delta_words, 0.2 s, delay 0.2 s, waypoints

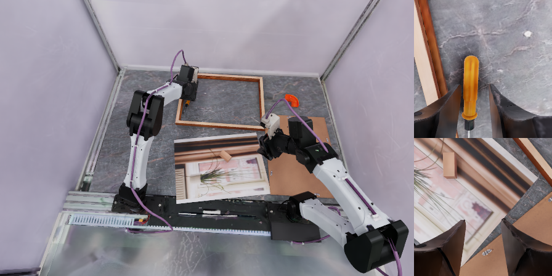R 221 749 373, -54 66 52, 69 0 73, 43. L -77 885 723, 15 77 62, 97 0 -23, 33. Camera 910, 1 88 48, 100 -1 0

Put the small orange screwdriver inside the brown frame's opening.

R right 0 tipaway 0 open 1 L left 4 down 22 near 7 tipnear 1 ccw 1 close 1
